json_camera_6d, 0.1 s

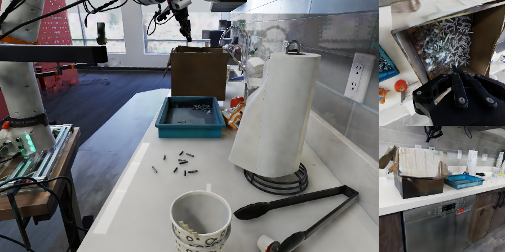R 0 -461 1243, 32 72 62, 23 -69 69, 5. Camera 380, 0 -92 -39
{"arm": {"position": [0.000, -0.461, 1.243], "rotation": [-0.921, 0.078, 0.382, 0.227, -0.689, 0.688], "gripper": 0.005}}

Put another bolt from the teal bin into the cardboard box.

{"arm": {"position": [-0.001, -0.470, 1.247], "rotation": [-0.914, 0.082, 0.397, 0.243, -0.674, 0.697], "gripper": 0.000}}
